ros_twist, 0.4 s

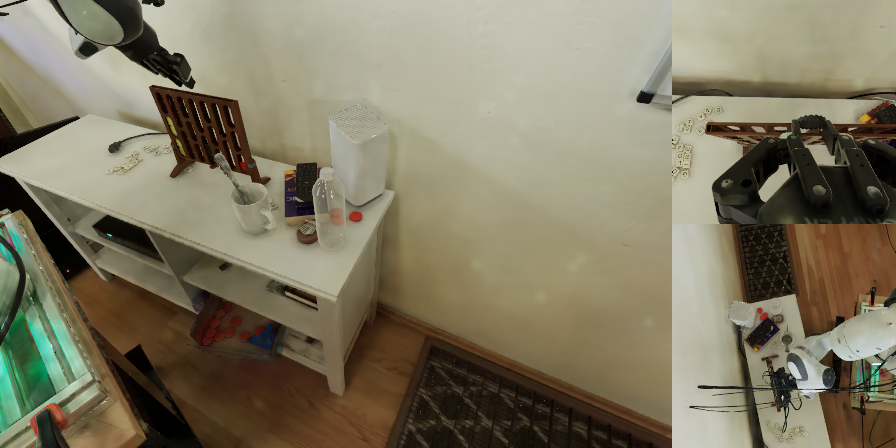R 492 217 277, 55 20 -81, 33 -94 -1, 31. Camera 182 -577 570, 50 52 -70, 69 -72 -4

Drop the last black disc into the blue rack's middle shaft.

twist: {linear: {x: -0.001, y: 0.000, z: -0.010}, angular: {x: 0.00, y: 0.00, z: 0.00}}
gripper: {position: 0.000}
